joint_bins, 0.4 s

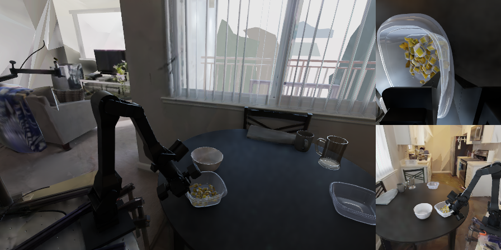R joints 6 99 28 9 12 112, 312 -1 43, 48 -16 -86, -82 28 -50, 11. Camera -36 -511 617, 52 75 -41, 83 -56 0

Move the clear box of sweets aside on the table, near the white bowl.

129 135 125 139 130 131 74
